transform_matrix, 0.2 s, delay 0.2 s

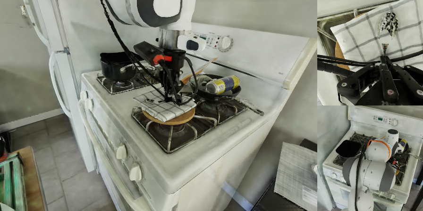R 543 -20 72, 0 0 -100, 29 96 0, 5. Camera 215 -348 332, 56 64 -53, 77 -63 5
matrix: -0.958 0.286 0.000 0.543 0.286 0.958 -0.001 -0.020 0.000 -0.001 -1.000 0.072; gripper: 0.005

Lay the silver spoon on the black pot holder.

matrix: -0.962 0.275 -0.001 0.539 0.275 0.962 -0.001 -0.020 0.000 -0.001 -1.000 0.073; gripper: 0.000
